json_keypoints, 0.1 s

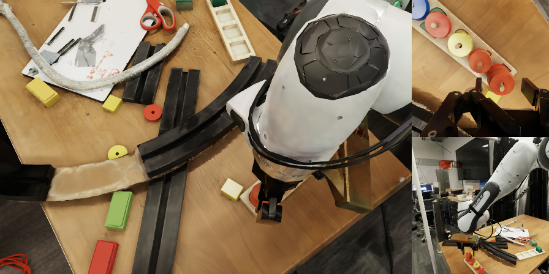R 585 148 57, 0 0 -100, 82 57 0, 58. Camera 778 199 596, -33 -31 -89, -70 71 1
{"arm": {"points": [585.1, 147.9, 176.7, 552.6, 125.7, 56.8, 616.4, 170.2, 56.5]}}

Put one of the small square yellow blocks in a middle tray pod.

{"arm": {"points": [587.8, 143.3, 208.2, 554.8, 122.4, 88.4, 619.7, 164.3, 88.1]}}
